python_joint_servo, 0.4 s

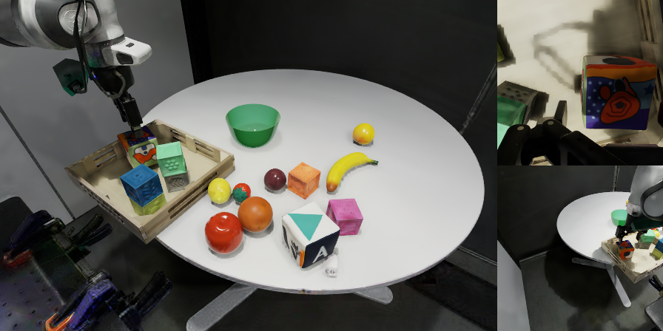R joints 25 14 -6 -140 1 155 35, 460 155 113, 0 0 -100, 27 96 0, 88. Camera 190 -448 487, 58 50 -65, 63 -77 -3
arm.servo_j([0.428, 0.251, -0.097, -2.448, 0.016, 2.702, 0.609])
arm.gripper.move(0.088)

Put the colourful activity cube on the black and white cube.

arm.servo_j([0.438, 0.287, -0.098, -2.425, 0.046, 2.714, 0.597])
